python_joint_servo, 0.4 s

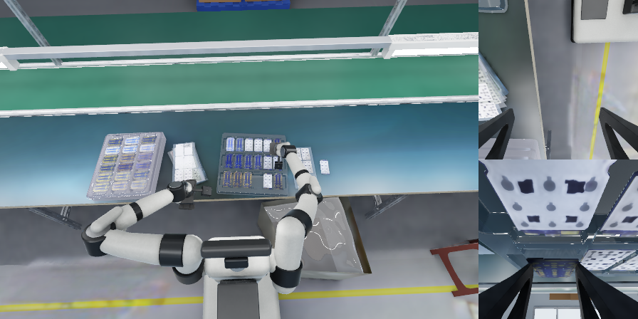R joints -44 24 -40 -56 -111 -35 -21, 634 -238 33, 58 -5 -81, 8 100 -1, 43. L joints -76 77 -89 -133 6 43 -55, 300 215 153, -1 -2 -100, -100 1 1, 89. Camera -114 -9 1264, 48 -1 -87, -3 -100 -1
right.servo_j([-0.766, 0.421, -0.696, -0.970, -1.937, -0.618, -0.359])
right.gripper.move(0.043)
left.servo_j([-1.329, 1.348, -1.550, -2.327, 0.099, 0.757, -0.959])
left.gripper.move(0.089)

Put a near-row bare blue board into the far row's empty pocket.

right.servo_j([-0.754, 0.399, -0.682, -0.937, -1.962, -0.604, -0.340])
right.gripper.move(0.039)
